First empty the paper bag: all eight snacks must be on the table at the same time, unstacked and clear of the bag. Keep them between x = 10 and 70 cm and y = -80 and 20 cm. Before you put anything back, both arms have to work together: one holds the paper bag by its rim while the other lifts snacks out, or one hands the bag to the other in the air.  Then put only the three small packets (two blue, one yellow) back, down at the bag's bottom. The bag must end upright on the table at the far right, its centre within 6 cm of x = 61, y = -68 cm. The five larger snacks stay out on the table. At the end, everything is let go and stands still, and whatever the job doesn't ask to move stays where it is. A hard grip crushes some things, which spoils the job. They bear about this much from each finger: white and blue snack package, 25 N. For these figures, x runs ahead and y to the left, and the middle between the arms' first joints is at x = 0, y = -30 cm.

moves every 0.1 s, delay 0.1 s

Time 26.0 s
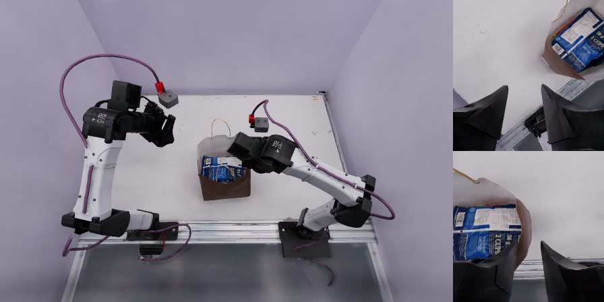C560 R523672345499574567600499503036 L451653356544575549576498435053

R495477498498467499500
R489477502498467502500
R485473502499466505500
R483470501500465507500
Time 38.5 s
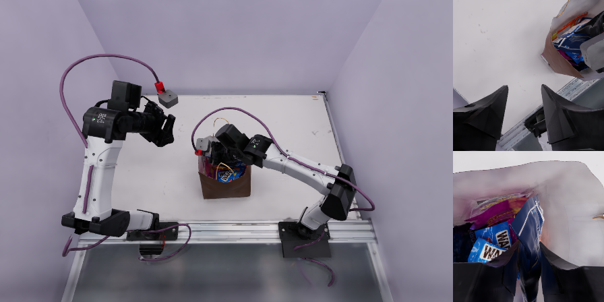C560 R493691351445579529512473596027 L451653356544575549576498435053

R504473492491497497490
R506477488488496494490
R508486484485498491490
R509491481483499489490
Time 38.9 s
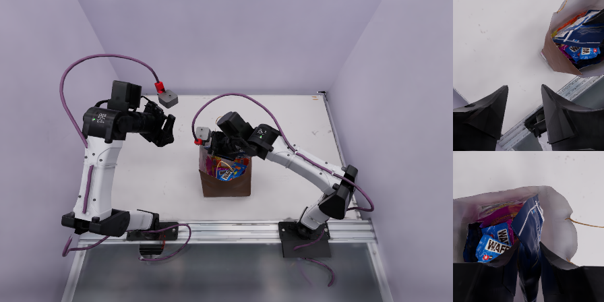C560 R492677353442576530514473595027 L451653356544575549576498435053

R509491480482503489490
R510489480481506490490
R511486479481510494490
R512484478481512498490
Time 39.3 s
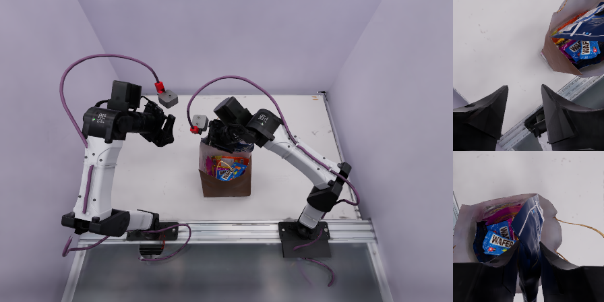C560 R491665353444578528517478596027 L451653356544575549576498435053

R512481478482512503490
R511477479485512506490
R511472481488510511490
R512468482491509515490
